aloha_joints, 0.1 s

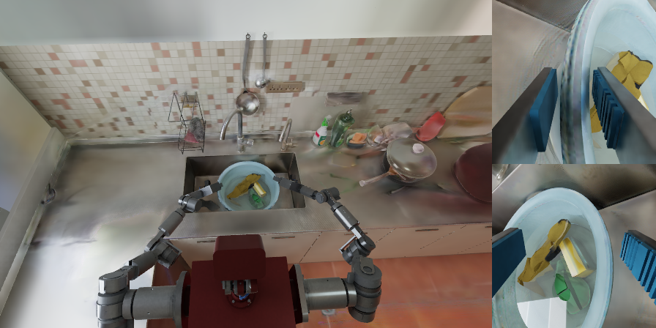R joints 143 -66 33 56 -112 31 30, 603 -237 208, 67 44 -60, 0 -81 -59, 74. L joints -121 -99 123 -47 -24 28 -33, 629 109 126, 60 -49 -64, -2 -80 60, 26. Camera -97 -2 1413, 56 -3 -83, -5 -100 1
[-2.104, -1.725, 2.149, -0.827, -0.419, 0.492, -0.572, 0.35, 2.496, -1.152, 0.576, 0.970, -1.953, 0.541, 0.517, 1.00]

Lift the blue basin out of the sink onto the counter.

[-2.114, -1.703, 2.189, -0.831, -0.421, 0.506, -0.623, 0.33, 2.497, -1.151, 0.578, 0.961, -1.932, 0.542, 0.490, 1.00]
